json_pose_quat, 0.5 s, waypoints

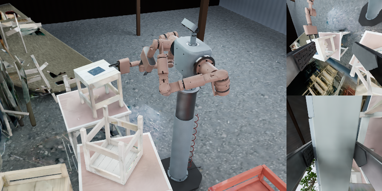R 499 -551 359, 99 14 0, 0 -2 -100, 63. L 355 -59 590, 4 -57 -82, -6 82 -57, 81. Camera 906 1477 1471, -28 -78 -56, -94 34 0
{"right": {"position": [0.499, -0.551, 0.359], "rotation": [0.527, -0.539, 0.460, -0.469], "gripper": 0.063}, "left": {"position": [0.355, -0.059, 0.590], "rotation": [0.009, -0.037, 0.953, -0.301], "gripper": 0.081}}

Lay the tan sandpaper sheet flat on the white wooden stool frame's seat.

{"right": {"position": [0.499, -0.549, 0.357], "rotation": [0.529, -0.539, 0.462, -0.465], "gripper": 0.082}, "left": {"rotation": [0.008, -0.036, 0.953, -0.301], "gripper": 0.082}}
